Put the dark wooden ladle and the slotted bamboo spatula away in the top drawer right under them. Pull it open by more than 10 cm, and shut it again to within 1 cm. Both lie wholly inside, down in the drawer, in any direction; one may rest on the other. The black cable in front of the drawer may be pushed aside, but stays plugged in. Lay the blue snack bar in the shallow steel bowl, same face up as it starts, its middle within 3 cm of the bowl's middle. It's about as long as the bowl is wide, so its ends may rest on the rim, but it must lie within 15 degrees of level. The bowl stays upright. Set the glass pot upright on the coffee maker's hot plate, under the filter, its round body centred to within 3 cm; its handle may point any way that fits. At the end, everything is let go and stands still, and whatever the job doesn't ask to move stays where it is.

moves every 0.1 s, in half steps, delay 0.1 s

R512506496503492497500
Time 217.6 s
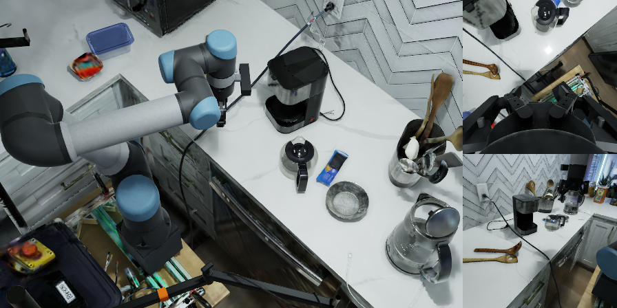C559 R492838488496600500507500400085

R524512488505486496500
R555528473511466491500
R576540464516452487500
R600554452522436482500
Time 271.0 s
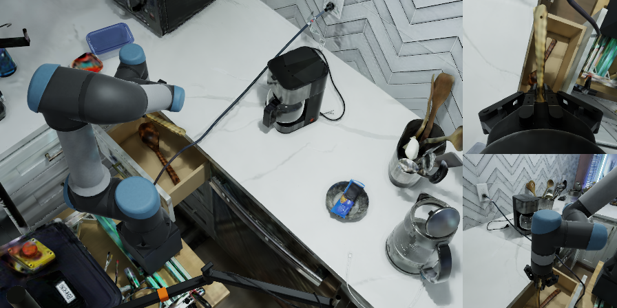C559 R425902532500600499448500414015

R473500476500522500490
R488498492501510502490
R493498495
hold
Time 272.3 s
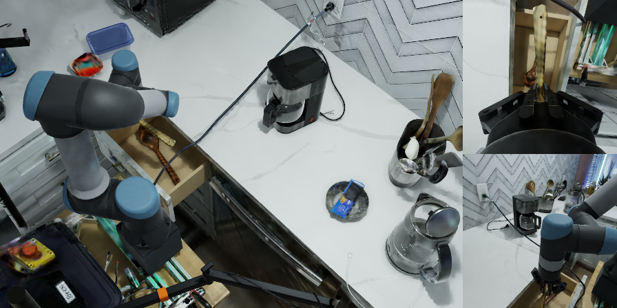C559 R421903528500600500438500421015

R504584499499498498490
R520592484499490498490
R533584468499480498490
R544578456500474500490
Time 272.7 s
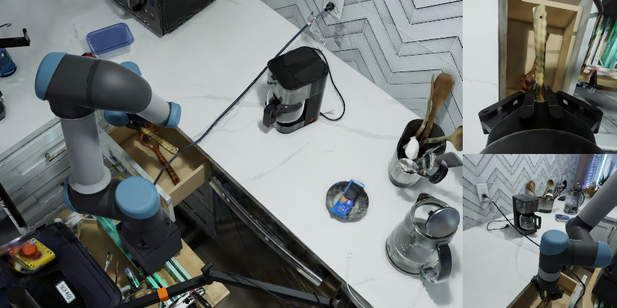C559 R423917527500600500441500419015

R544578456500474500490
R532588469500484500490
R516598482497492500490
R502606493
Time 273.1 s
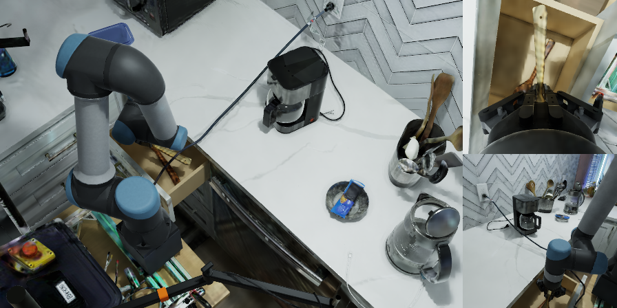C559 R429932520500600501452501412015

R501606494
R502588496
R502572499
R502546499
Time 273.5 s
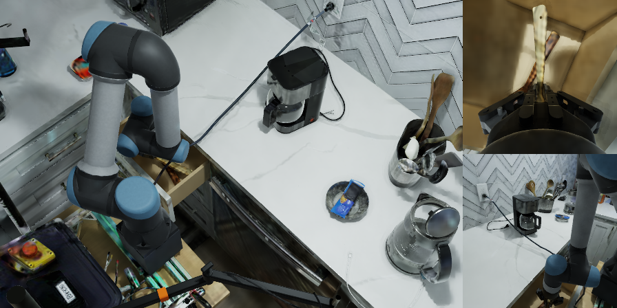C559 R429949520500600500453500412015

R503534500
R502516499
R503510500
R503504500
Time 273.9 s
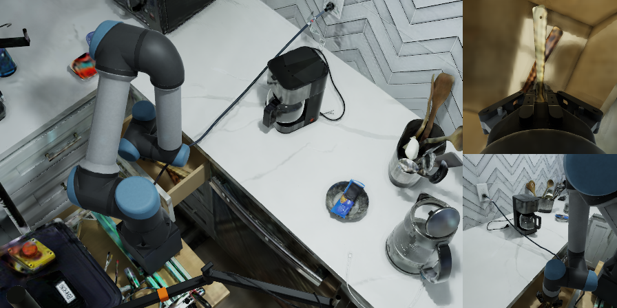C559 R429954520500600500453500412015

hold
hold
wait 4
R500500500500500500518
R500498500500500500518
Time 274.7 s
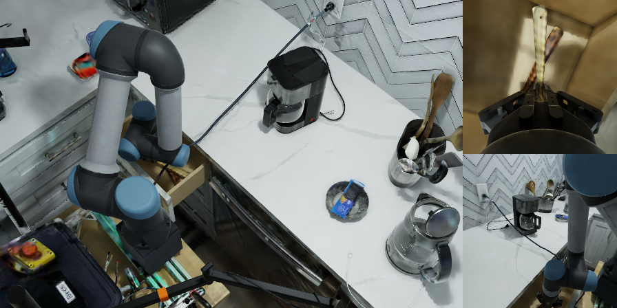C559 R429955520500600500453500412015

R500498500500500500518
R500498500500500500509
R500486500
R500472500
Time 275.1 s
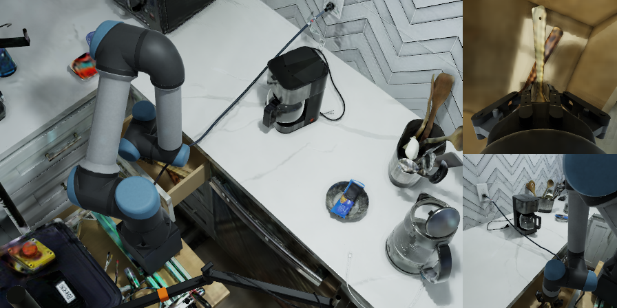C559 R429954520500600500453500412033

R498436501
R497410503
R498382504
R497372503
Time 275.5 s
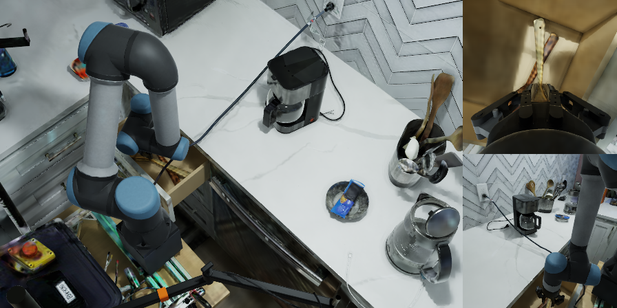C559 R429943520500600499453499412033

R494376502
R493386501
R479414494505508491494
R466432487507514484494
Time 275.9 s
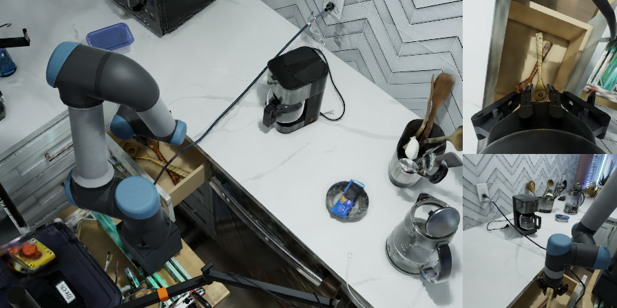C559 R428921520501600500452500412032

R434458469513530469480
R413468457514540460485
R399490443522542451475
R405502440526538450488
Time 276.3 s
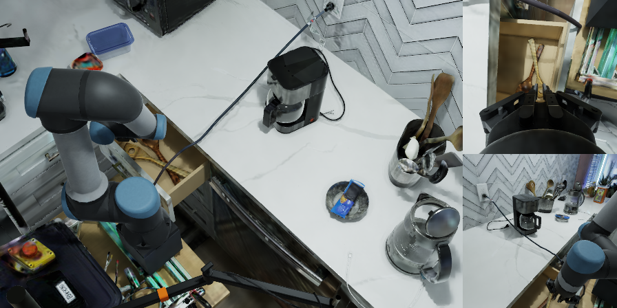C559 R417914514521598505438517423011

R420532436535524451490
R430552436540514454500
R451568447535502461500
R467568460532500466500
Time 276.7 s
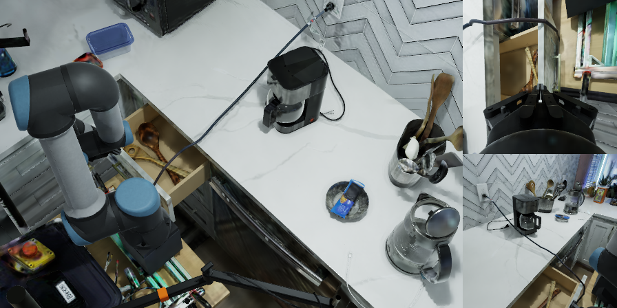C559 R403920503551584520439551440001

R491566486522500477499
R503564500517500483499
R509548508509500492499
R507534505506500495499
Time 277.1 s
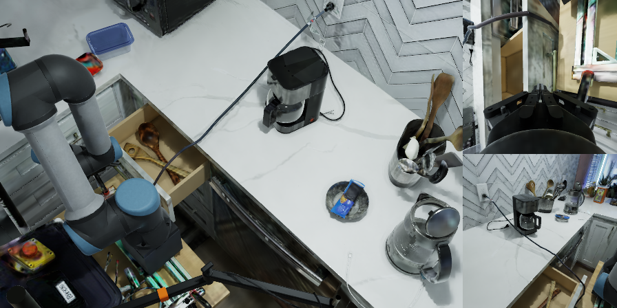C559 R401931501562572531447568449001

R503514503
R500506503
hold
hold
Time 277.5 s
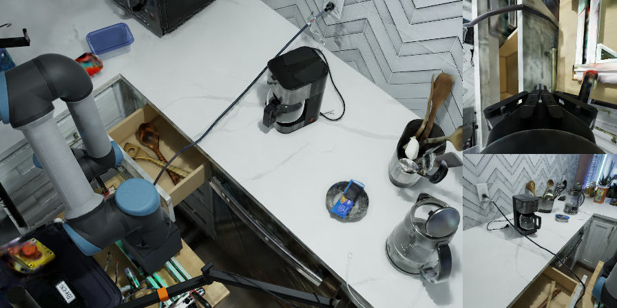C559 R401934501563570532448569450001

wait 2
R503498503
R507498505
R510498510
R514500511
R516500513500500497499
R516502510
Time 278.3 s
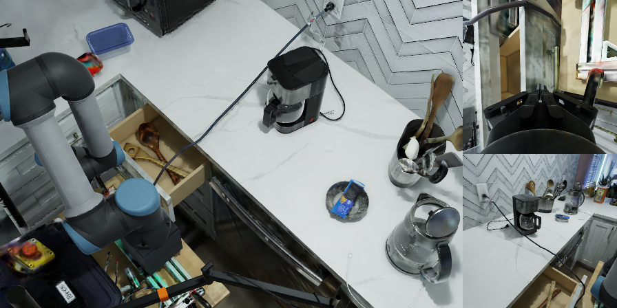C559 R403934503563570533448570450001

R521502516
R527502524500500497499
R542500536503500495499
R551500544505500493499
